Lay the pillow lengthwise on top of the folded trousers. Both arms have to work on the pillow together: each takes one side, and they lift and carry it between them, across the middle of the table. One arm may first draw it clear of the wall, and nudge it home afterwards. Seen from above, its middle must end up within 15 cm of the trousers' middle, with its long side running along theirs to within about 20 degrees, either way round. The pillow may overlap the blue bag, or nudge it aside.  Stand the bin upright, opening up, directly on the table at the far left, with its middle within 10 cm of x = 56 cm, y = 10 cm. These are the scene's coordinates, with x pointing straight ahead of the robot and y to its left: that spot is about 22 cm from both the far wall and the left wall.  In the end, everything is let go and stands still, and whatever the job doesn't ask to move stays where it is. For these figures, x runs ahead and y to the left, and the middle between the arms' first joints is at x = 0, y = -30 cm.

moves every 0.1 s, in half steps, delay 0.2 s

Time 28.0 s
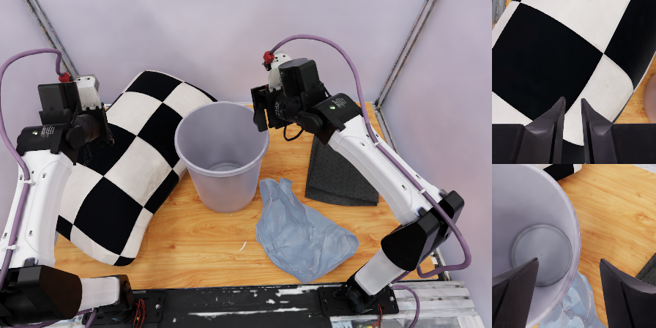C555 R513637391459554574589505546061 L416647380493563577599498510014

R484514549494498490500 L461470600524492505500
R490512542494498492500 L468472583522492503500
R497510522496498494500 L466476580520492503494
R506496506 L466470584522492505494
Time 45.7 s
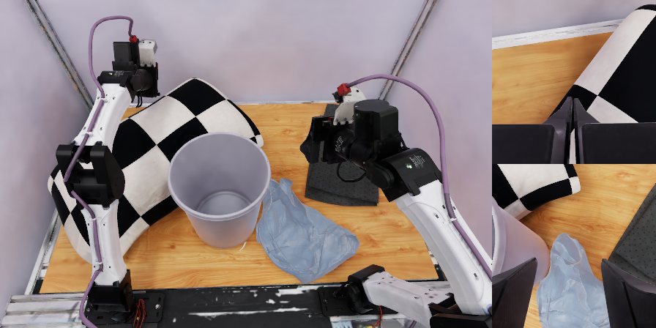C555 R543637365462548579593521532064 L433661438512559580599499486000

L455512400482486499500
L460504418488488499500
L460490420492488500500
L462488416492490498500
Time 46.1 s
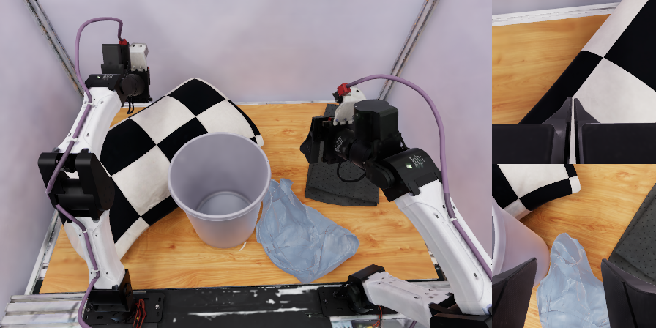C555 R543637365462548579593521532064 L427659425507563577600498492000

L456496406490488498500
L464494422492490498500
L462496420492490498500
L464502416490490498500
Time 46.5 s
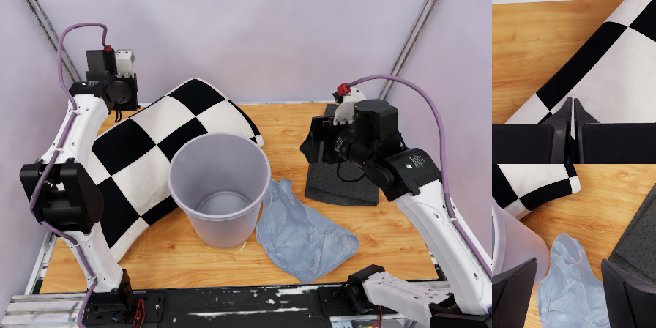C555 R543637365462548579593521532064 L420657415503565576600499498000

L459512404488490497500
L466508418488492497500
L468504416490492498500
L470508414490494498500
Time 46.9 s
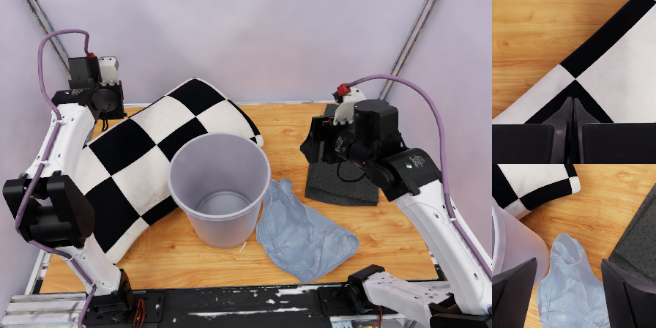C555 R543637365462548579593521532064 L412656406497566575600499505000

L465520400486494497500
L474516417486496497500
L476514419488498497500
L478522417488500495500
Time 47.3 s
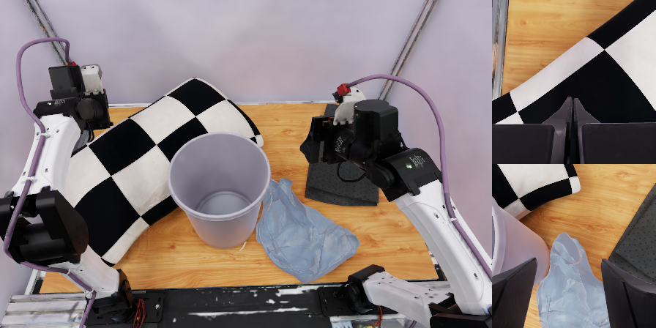C555 R543637365462548579593521532064 L406656397493567574599499511000

L471532402486498495500
L478528415488498495500
L482526419490500496500
L486530419490502496500
